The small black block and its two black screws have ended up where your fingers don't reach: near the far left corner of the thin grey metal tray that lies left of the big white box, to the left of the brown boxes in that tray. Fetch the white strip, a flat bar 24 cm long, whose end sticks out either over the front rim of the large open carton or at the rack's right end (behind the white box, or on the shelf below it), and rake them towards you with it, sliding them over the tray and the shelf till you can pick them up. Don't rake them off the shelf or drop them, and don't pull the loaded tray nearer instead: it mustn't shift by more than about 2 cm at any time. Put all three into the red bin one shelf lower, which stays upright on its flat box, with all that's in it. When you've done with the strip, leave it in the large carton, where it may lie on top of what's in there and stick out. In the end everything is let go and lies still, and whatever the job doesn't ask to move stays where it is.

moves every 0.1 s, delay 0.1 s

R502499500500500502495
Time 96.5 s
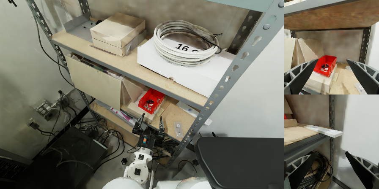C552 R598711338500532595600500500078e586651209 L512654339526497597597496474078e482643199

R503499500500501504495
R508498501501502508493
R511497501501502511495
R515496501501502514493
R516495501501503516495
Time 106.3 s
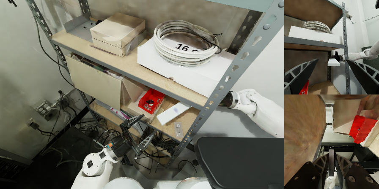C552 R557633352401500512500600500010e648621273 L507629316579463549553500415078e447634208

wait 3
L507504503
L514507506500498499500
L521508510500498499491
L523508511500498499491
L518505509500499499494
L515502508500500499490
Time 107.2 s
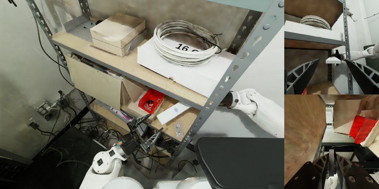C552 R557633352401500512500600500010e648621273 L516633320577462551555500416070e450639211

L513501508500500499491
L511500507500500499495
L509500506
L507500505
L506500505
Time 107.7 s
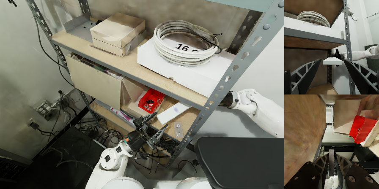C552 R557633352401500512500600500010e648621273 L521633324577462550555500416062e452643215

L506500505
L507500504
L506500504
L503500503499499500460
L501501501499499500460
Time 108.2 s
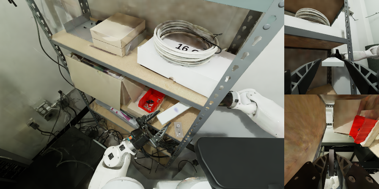C552 R557633352401500512500600500010e648621273 L523633326577462551555500417049e453645216

L501500500500500500460
L500500500500500500460
L500500500500500500460
L501500500500500500460
hold
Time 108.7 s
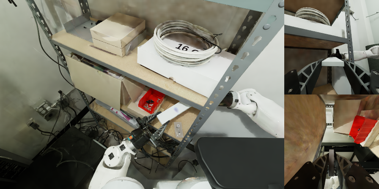C552 R557633352401500512500600500010e648621273 L523633326577462551555500417046e453645216

hold
hold
hold
R500500499500500500526
R500500500500500500526
R499500500500500500519
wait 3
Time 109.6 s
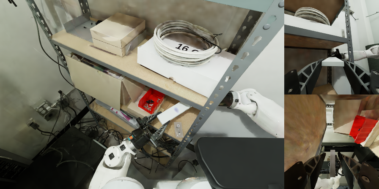C552 R557633352401500512500600500034e649621272 L524633326577462551555500417046e454645216

hold
R502501500 L495498502500498500490
R503500500500501500500 L491497505499496500490
R508501501500504500500 L483494509499491500490
R510500501500505500500 L476491512499488501490
R512501501500505500500e510485491 L472489514498486502490
R513500501500506500500e510483492 L470488515498485502490
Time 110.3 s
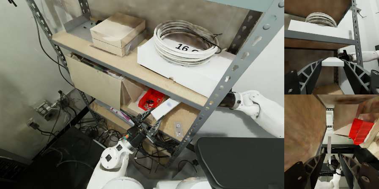C552 R561633353402499519499600500034e651619270 L514629332568464565569499427046e455643212

R510503500500504499500 L478491510499489501490
R509501500500504500500 L478491510499490502490
R511501501499505500500 L473490514498487502490
R510501500499504500500 L478490511499489501490
R510501500500504500500 L478490510499489501490
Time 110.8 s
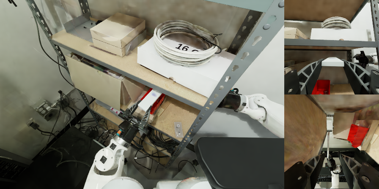C552 R566633354404500527500600500034e654613266 L501624338553468579583499444046e458642208

R511501500500506500500 L472490512498487502490
R510500501500505500500 L476491509499489502490
R509500500500504500500 L475491506499490501490
R510500501500505500500e505488494 L469491507498488501490
R510501500499504500500 L471491506498489501490
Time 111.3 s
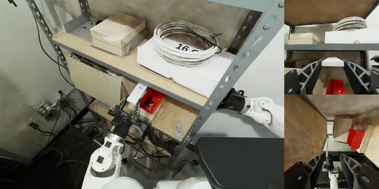C552 R571633355407499536500600500034e656610262 L487620344535472589593499463046e461642206

R509501500499504499500 L471492503499490501490
R510500501500505500500 L467492501498490501490
R510501500500504500500 L464492501497489501490
R509502499500504500500 L465491501498489501490
R510501499500505500500 L465492501498489500490
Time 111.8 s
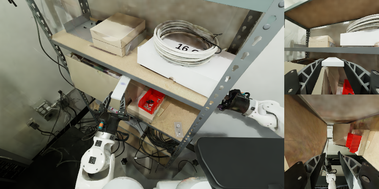C552 R576633355410499543500600501034e658605259 L470616345517476595598498482046e462642205

R510502498499505500500 L464492501498489500490
R506502498 L479493500499494501490
R505502497499502500500 L479493500499494501490
R507501498500504500500 L471493501498491501490
R509501497500505500500 L464490501499489501490
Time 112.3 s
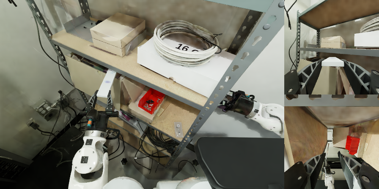C552 R580633355413500550500600501034e659601256 L455614346502480598600498498046e463642205

R505501497 L479492501500494500490
R505502497499502500500 L479493501499494500490
R507501497500504500500 L469494501498491501490
R509502497500505500500 L464490501498489501490
R505502497 L479494501499493501490
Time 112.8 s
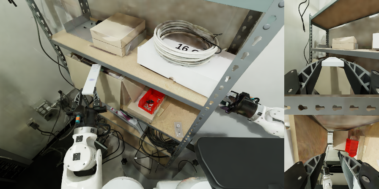C552 R584633354417499556500600501034e660597253 L440611347486483598599498514046e462644208

R506502497499502500500 L480490502499494501490
R508501497499504500500 L471488503497492500490
R509502496499505499500 L470484502498492501490
R508501495500504500500 L475478504498494501490
R509501496500505500500 L477473506496495500490
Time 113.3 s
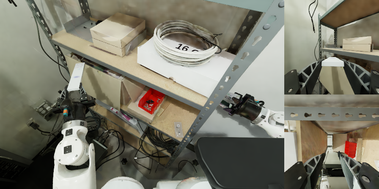C552 R588633353421499561500600501034e660592250 L427605348474489596597499526046e456646216

R509502497499505500500 L481472505497496500490
R508502496499504500500 L486469506498498500490
R508502496499504500500 L488466508497499500490
R508502496499504500500 L488461508497500500490
R509501497500504500500 L488461508497500500490
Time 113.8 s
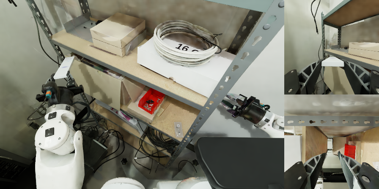C552 R592633352426500568500600500034e660588248 L420591352472497596596499528046e445643229

R509501497500505500500 L488461507497499500490
R508502496499505500500 L490464507497499500490e467470521
R504502496 L493475504e474471505
R504501498500502500500 L493482504498499500490
R505500498 L493485504497500499490
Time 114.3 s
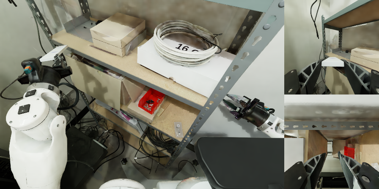C552 R596633351431499573500600501034e660584246 L416577355471503596596499529046e432633240

R504501498499502500500 L494481504498500500490e483475501
R503501498 L494485503e484474495
R502502498500501500500 L495490502
R503501499 L496494502499499500490
R502501499500501500500 L497493502e492483496
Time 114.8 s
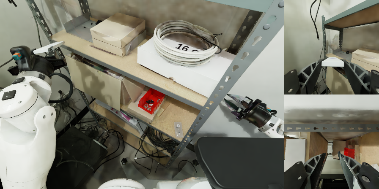C552 R597633350433499574500600500034e660583246 L414570357471505595596499529046e426624241

R502501499 L497492502499500500490e491481494
R502501498499501500500 L496493501
R502501499 L496493501498500500490
R502501499 L498495501
L498496500e497491495
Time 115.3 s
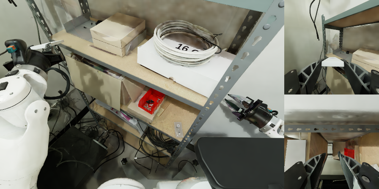C552 R598633350434500575500600500034e660582245 L414567357471508596596500529046e423619240

Le498493494
hold
hold
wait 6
L500499507
L500499513499501500490
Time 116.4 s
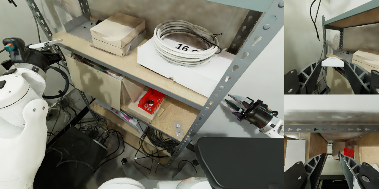C552 R598633350434500575500600500034e660582245 L413566358471507596596500529046e422615240

L500501524497503500490
L500500533496504499490
L499501525496502499490e492473509
L498500525496502500490
L499499531496503500490
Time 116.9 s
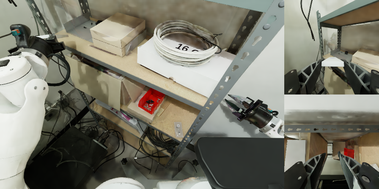C552 R598633350434500575500600500034e660582245 L414566371477512596597500524046e418603245

L499500536496503499490
L498502522497501499490
L497502522496501500490
L498500531496503499490
L498500536495504500490
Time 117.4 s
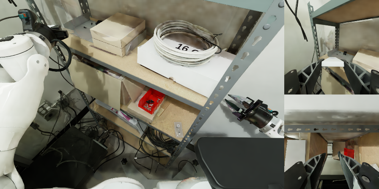C552 R598633350434500575500600500034e660582245 L415564387483518597598500518046e418588253

L496502522497501500490
L496501522497501499490
L498501530496503499490
L498499536495503500490
L496502522497501500490
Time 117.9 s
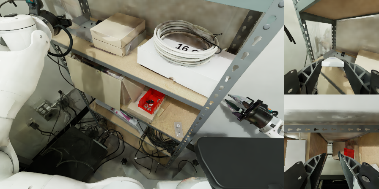C552 R598633350434500575500600500034e660582245 L415564402489525596599500511046e422574264

L495501522497501500490
L497501530496502499490
L498498536496502500490
L495500522
L494504521497501500490
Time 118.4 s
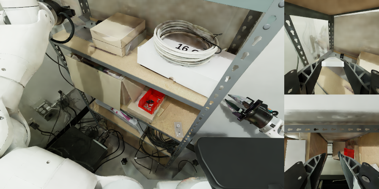C552 R598633350434500575500600500034e660582245 L415563415492529595600501508046e430564278

L496507529496503499490
L497506525497502499490
L494510518498500500490
L494514516498500500490
L498514511
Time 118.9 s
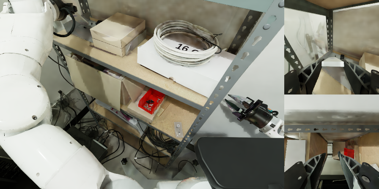C552 R598633350434500575500600500034e660582245 L415567427498534594600500503046e438563289

L496512503
L497505495
L498503489498499499490
L498499479497499500490
L498497471497500500490
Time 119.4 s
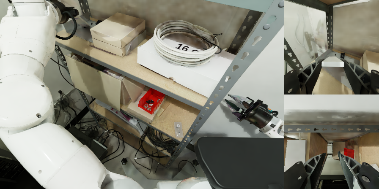C552 R598633350434500575500600500034e660582245 L414570424496536593600500504046e436563288

L498496466496500499490
L499495464495500500490
L501496477
L500496477498501500490
L499497470496500500490
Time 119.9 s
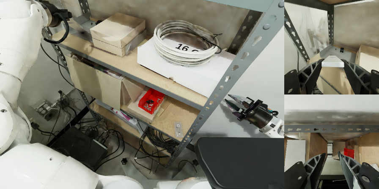C552 R598633350434500575500600500034e660582245 L414568409497542591600500503046e429563275

L497496477
L501497481498501500490
L500499479497500500490
L498497482
L500497488499500500490e498496490
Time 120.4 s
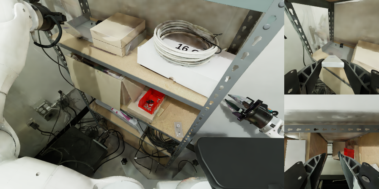C552 R598633350434500575500600500034e660582245 L413567398497546589600500504046e425565268

L500498490e500494491
L499496494
L500494498501500500490
L500490499503500500490
L500486498505500500490
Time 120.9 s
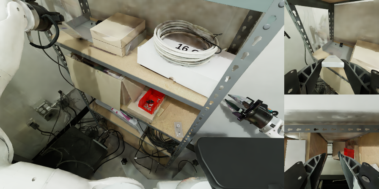C552 R598633350434500575500600500034e660582245 L413564396497545589600500504046e425564265

L500487498505500500490
L500491499503500500490
L499495499e501495497
L499497499e501495497
hold
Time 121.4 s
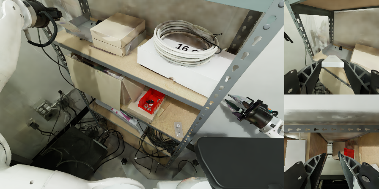C552 R598633350434500575500600500034e660582245 L413561395497541591600500503046e424564263

hold
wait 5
L502501505
L505501510501500500490
L510504520502500500490
L514505528503500500490
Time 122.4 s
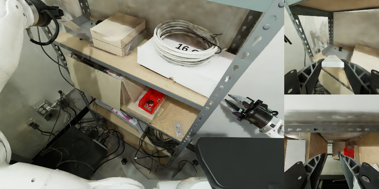C552 R598633350434500575500600500034e660582245 L415560399497539592600500504046e426562266

L517506531
L517506532502499500490
L514505528
L513506528
L514502531501499501490
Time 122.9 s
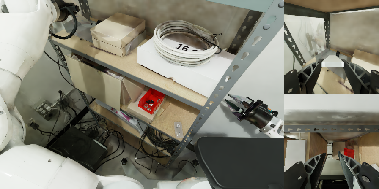C552 R598633350434500575500600500034e660582245 L423561414496535593600499504046e433558278

L514502528
L513503528
L513501531
L513501528
L510506526
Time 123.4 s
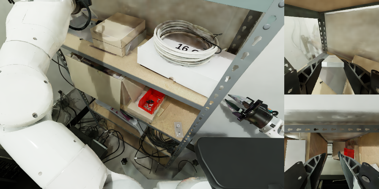C552 R598633350434500575500600500034e660582245 L431561430496534594600500504046e444557292

L510509528
L509515522
L504517514
L499515507
L501512503
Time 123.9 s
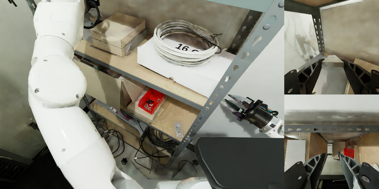C552 R598633350434500575500600500034e660582245 L435567439495534594600500505046e452560300

L499506496499500499490
L497502490498501499490
L495495480497502500490
L493494473495503500490
L491495467495503500490
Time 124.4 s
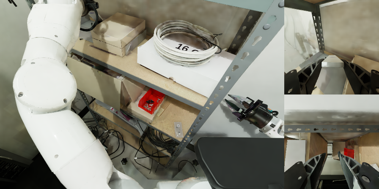C552 R598633350434500575500600500034e660582245 L433566432497539592600500503046e447558295

L492495465496503500490
L496498478498502500490
L497499479499503500490
L495501471498504500490
L493500476
